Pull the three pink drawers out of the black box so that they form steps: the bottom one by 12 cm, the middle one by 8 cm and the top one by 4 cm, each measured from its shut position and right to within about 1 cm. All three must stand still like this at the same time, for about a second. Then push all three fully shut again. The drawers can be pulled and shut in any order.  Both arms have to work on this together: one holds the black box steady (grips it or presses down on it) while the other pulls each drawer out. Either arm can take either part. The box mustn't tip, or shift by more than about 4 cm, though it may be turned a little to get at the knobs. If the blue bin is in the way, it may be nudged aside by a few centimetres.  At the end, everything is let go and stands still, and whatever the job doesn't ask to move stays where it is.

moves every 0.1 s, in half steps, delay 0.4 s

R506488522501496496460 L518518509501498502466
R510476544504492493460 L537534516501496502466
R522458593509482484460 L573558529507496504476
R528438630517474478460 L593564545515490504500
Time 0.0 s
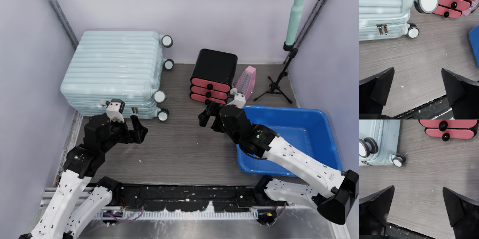C560 R522682365473550582590544503089 L449679354540547579591469473089

R529432656520466474460 L609562562524484503500
R523436662525458472471 L615552573532480498500
R520446666525452470491 L617540587538478496500
R520454667527450470500 L620530591543480495500
R524462669529450471500 L634510600545482488500
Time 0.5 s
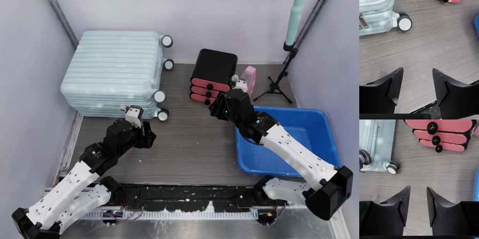C560 R528679382475553581593536506009 L465696354541554573591478465056

R526470669529452469500 L645492607547484482500
R525480656529454471500 L649486612545488481500
R523488648528458473500 L656474618546490477500
R519496609523464477500 L644470631545490479500
R515498579518470480500 L627480639541488487500
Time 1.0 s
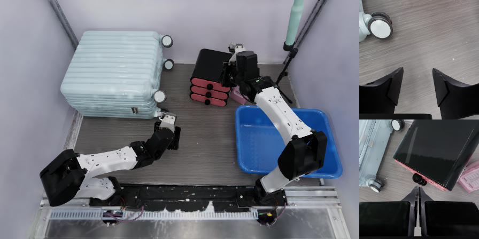C560 R535676416466552578594519528000 L486719365531551580594494468056

R508492540512478487500 L611476632534494489500
R501480519511484491500 L600470625530500490500
R500478506509490496500 L564460607524500490500
R502478507509494498500 L544458589519500493500
R502480507507496498500 L523464552512500495500
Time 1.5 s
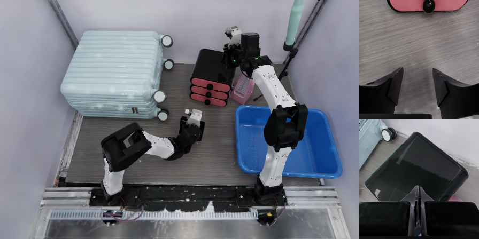C560 R539679438459550576589504545000 L513728385530537588595499468056

R502482507507496498500 L513472527510498494500
R504482507506496500500 L508476515508498494500
R504480507508496500500 L508478515506498493500
R502480507506498500500 L508478515505500495500
R504482507506498500500 L508480515505500495500
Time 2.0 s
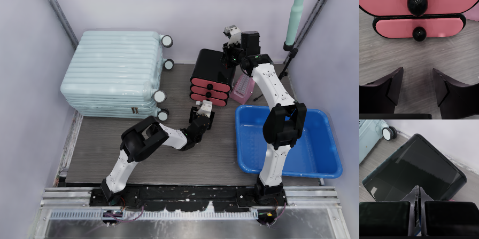C560 R539679438457550576588502548000 L519728397529530591595501469056

R504482507506498500500 L509478513505500495500
R504480507508498500500 L509480513505500495500
R504482507506498500500 L509480513505500495500
R504482507506498500500 L509480513505500495500
R504482507506498500500 L509480513506500493500
R504480507508498500500 L508478515506500493500
R504480507508498500500 L509480513504500495500
R504482507506498500500 L507482512504500495500
R504482507506498500500 L507482512504500495500
R504482507506498500500 L507482512504500495500
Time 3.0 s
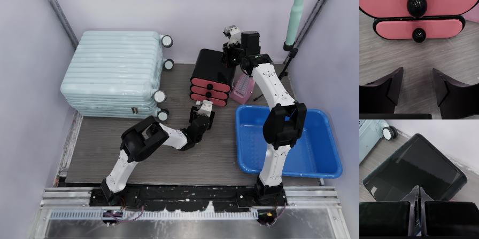C560 R539679438457550575588502548000 L520727397529529591595501469056

R504482507506498500500 L507482512504500495500
R504484507506498500500 L507482512504500495500
R503486505 L507482512504500495500
R503492505 L507484512
R503492505 L504488509
R503492505 L501494504
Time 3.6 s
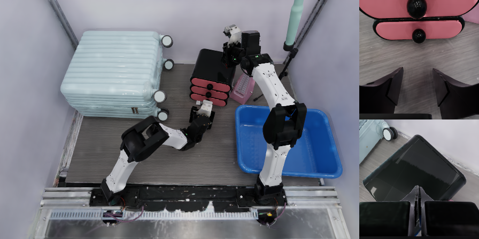C560 R539678438457549576587502549000 L520727397529529591595501469056

R503492505
R503492505
R503492505
R501492504
R501492504
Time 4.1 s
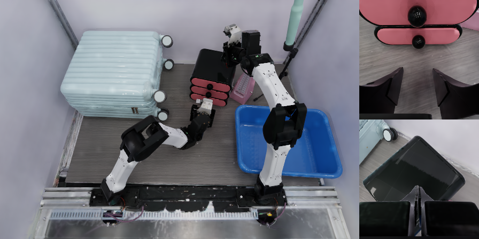C560 R539677438457549576587501549000 L521725399530527592595499470056

R499494504
hold
hold
hold
hold
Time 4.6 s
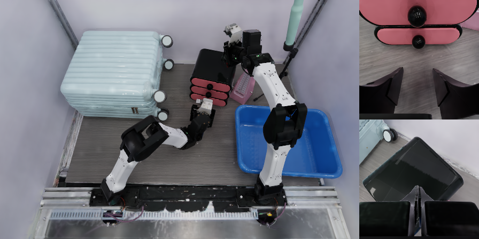C560 R539676438456548576587501549000 L521725399530527592595499469056

R499514502
R499528502
R500542500
R501556496
R502550492494500498500
R503538490494500498500
R503536488490500497500 L510506525499500502500
